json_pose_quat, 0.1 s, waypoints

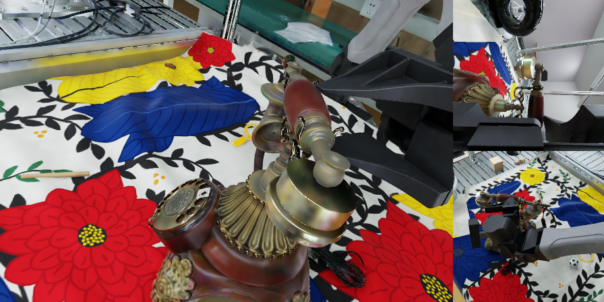R 497 164 233, 90 -39 -19, 13 -18 97, 60. Camera 765 254 369, -65 -46 -60, -69 69 22
{"arm": {"position": [0.497, 0.164, 0.233], "rotation": [0.510, 0.670, 0.384, 0.378], "gripper": 0.060}}

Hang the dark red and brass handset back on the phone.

{"arm": {"position": [0.470, 0.181, 0.259], "rotation": [0.513, 0.668, 0.363, 0.400]}}
